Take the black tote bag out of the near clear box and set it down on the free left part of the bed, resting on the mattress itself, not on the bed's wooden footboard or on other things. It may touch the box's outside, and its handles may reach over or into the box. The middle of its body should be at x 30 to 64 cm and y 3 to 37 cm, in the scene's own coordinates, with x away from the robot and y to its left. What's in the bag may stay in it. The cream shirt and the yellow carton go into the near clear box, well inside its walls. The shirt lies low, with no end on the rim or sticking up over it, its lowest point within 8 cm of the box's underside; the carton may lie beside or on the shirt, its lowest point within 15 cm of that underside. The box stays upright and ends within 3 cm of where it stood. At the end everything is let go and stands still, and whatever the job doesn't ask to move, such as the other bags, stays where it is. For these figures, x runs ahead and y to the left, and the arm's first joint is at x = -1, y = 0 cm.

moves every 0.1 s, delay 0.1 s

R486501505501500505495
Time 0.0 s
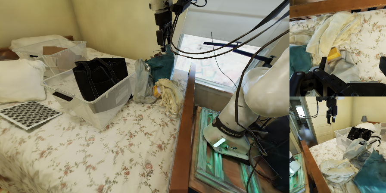C538 R533538402533594509456523413088e611465331

R471502511502499509495
R458503516503499513500
R463503513502500511500
R460502514502500512495
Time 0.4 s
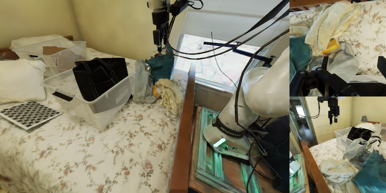C538 R527539404525596512456522413083e610465332

R456501516502500514495
R451501518502500516500
R461500515501501513500
R460501515502501513494
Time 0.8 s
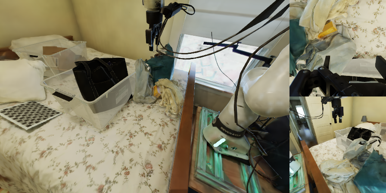C538 R515540409513598515454519413078e608466333

R456501516502500514494
R451501517503500515500
R460500514502500512500
R459500515501500512495
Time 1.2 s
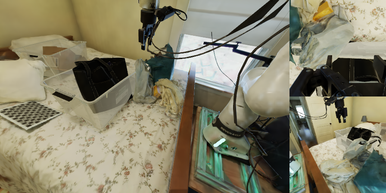C538 R504541413500598518453516413072e605466335

R456500516502500514495
R451500519502500516500
R460500515502500512500
R459501516502499512495
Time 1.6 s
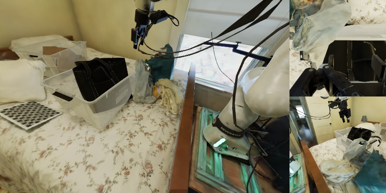C538 R492541417487597521451512413067e602466338

R456501517502499514495
R451501518502498516500
R461501515502498512500
R460502517503498513494
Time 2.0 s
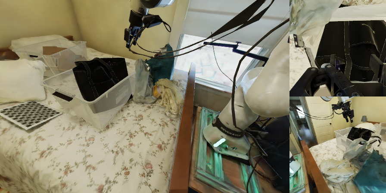C538 R481542421474594523450508414062e597467340

R457503518503498516494
R455503518504497517500
R455508519503497515500
R455512519503498513500
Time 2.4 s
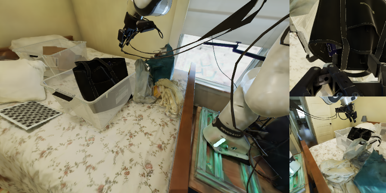C538 R469543426460588526450503413055e592469344

R456512518503498511500
R456517518502498508500
R457522519502498505500
R458524519501498503500
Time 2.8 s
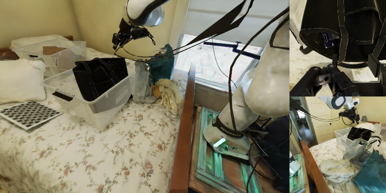C538 R460547430453584527451500413055e586471348

R464519517
R469518515
R473516513
R477515511
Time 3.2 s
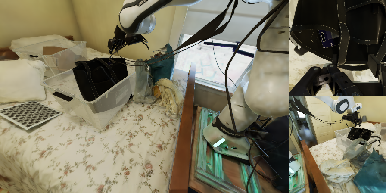C538 R451556434452583527451500413055e577477353

R480513509
R482511508
R484508506
R486506506
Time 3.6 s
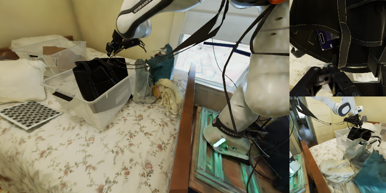C538 R447561436452583527451500413055e573480356

R487505505
R487505505
R487505505
R489503504
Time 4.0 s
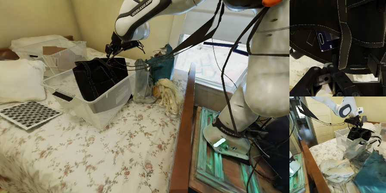C538 R445564437452583527451500413055e571481357

R490501504
R492499503
R493498502
R493497502
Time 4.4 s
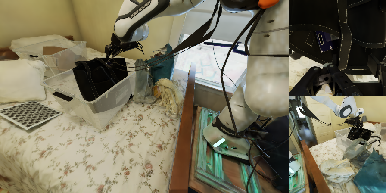C538 R444565438452583527451500413055e570482358

R493497502
R494498502
R496500501
R498501501
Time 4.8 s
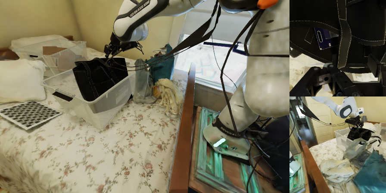C538 R443564438450582527452500412055e569483358

hold
hold
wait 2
R495511503
R489522507
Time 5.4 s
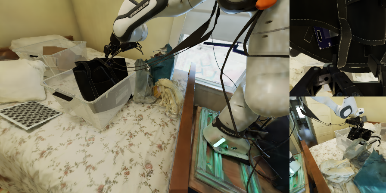C538 R442564438450582527452500412055e568484359

R484533511500501500500
R480538514
R484529511
R483525511
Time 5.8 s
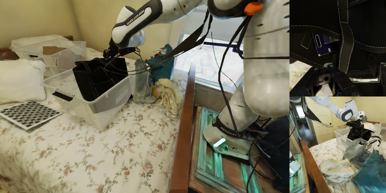C538 R439573440450582527452500412055e564488361

R483520509
R484517509
R485516508
R487514507
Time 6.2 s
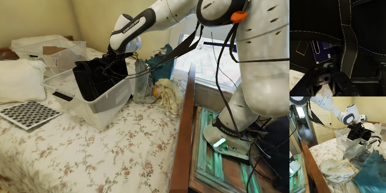C538 R436579442450582527452500412055e560493364

R489512506
R490509505
R491508504
R492507504
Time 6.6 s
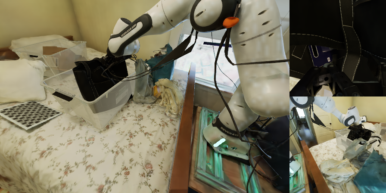C538 R433584444450582527452500412055e557497366

R494506503
R495505503
R495504502
R496502502
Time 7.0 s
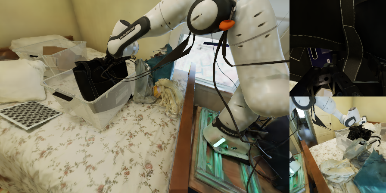C538 R431586445450582527452500412055e556499367

R497502501
R498501500500501500460
R498501500500501500460
R499501500500501500460
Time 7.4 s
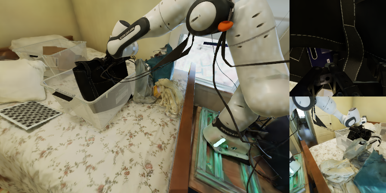C538 R431586445450582527452500412048e555500367

R499501500500501500460
R499501499500501500469
R499502499500501500472
R499502499500501500472
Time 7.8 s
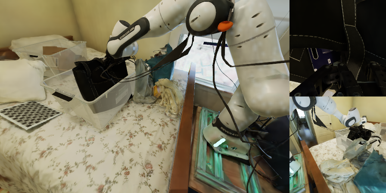C538 R431586446450582527452500412029e555500367

R499502499500501500472
hold
hold
hold
hold
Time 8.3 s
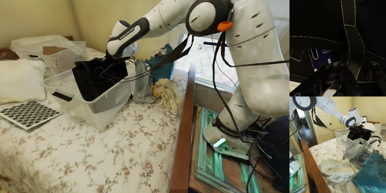C538 R430586446450582528451500413029e555500367

hold
hold
hold
hold
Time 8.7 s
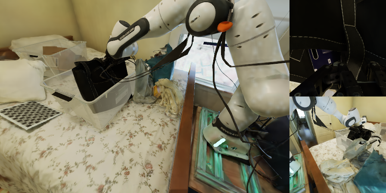C538 R430586445450582528451500413029e555500367

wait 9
R502477499
R503453499
R505430497
R507407497
R508412500
R508427502
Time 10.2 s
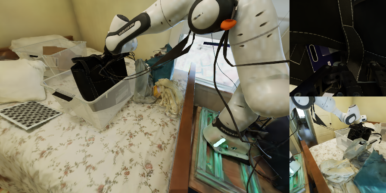C538 R430578444451583527453501412029e556498365

R510424500
R512415498
R510423499
R511410497
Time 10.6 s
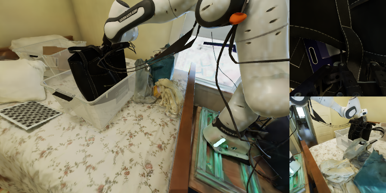C538 R430565443452583527453501412029e559493363

R510425498500502503490
R512417496500502503490
R513407494
R512419495
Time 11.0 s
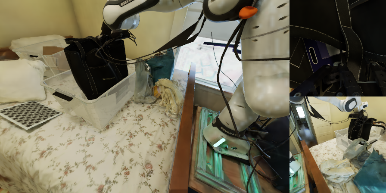C538 R432551442452583528452501412029e563489361

R513410494
R512428496
R513419495
R514409494
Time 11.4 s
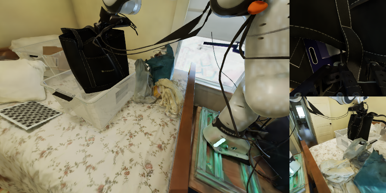C538 R433536440452583528452501412029e565486359

R512420495
R513410493500501503490
R512428495500501503490
R513419494500501503490
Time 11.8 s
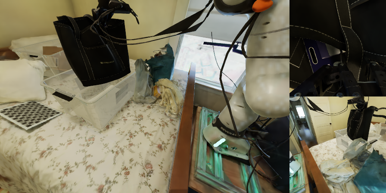C538 R434521439452583527452501412029e567484358

R511433496500501503490
R510444497500501503490
R508457499500501504490
R507465500500501504490
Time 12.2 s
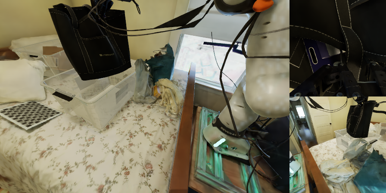C538 R436511437452584527452501412029e567484358

R506468500500501503490
R506468500500501503490
R506471500500501503490
R505479500
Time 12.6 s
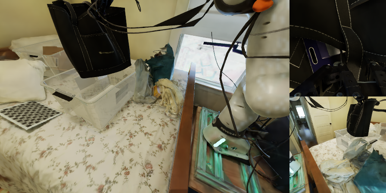C538 R436507438452583528452501412029e567484358

R504489499
R503497499
R502502498
R500503498
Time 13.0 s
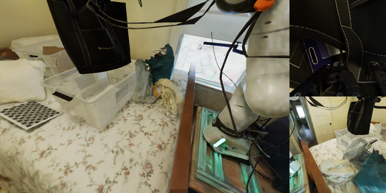C538 R437502438451582529451501413029e568484358

R500503498
R500503498
R500502498
hold
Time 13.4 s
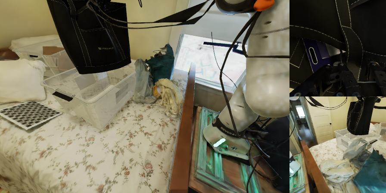C538 R437502438451582528451500413029e568484358

hold
hold
hold
hold
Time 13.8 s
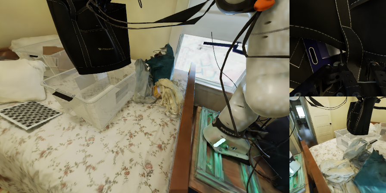C538 R437503437451583527451500413029e568484358

hold
hold
hold
hold
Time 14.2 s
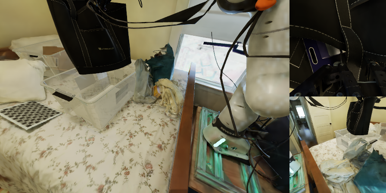C538 R438502437451583527451500413029e568483358

hold
R498500501
hold
hold
hold
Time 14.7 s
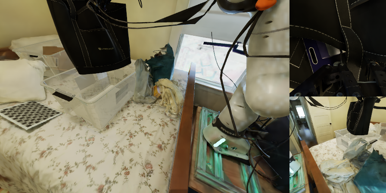C538 R438503437450582528451500413029e568483358

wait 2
R504499486500494500490
R508498472500489500490
R512497462500486500490
R517496454499484500490
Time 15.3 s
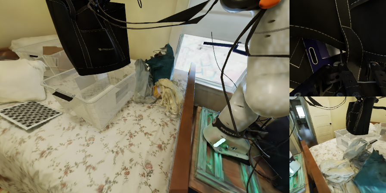C538 R437502434448582525457500410029e570482356

R521496450499483499490
R522497452500484499490
R523498453500483499490
R523499453500483499490
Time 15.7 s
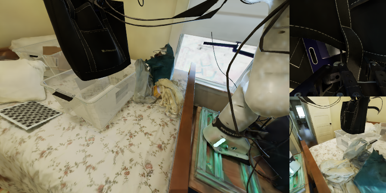C538 R440501422445582516472500404029e577476352

R522500456500484500490
R524500457500484500490
R526499456500483499490
R527499458500484499490
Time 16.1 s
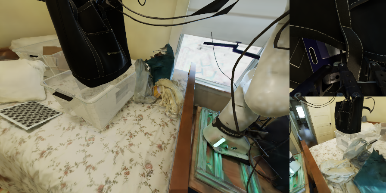C538 R445500406442582505492500400029e585471346

R529499458499483499490
R532499457499482498490
R531499462498483498490
R533499462499483498490
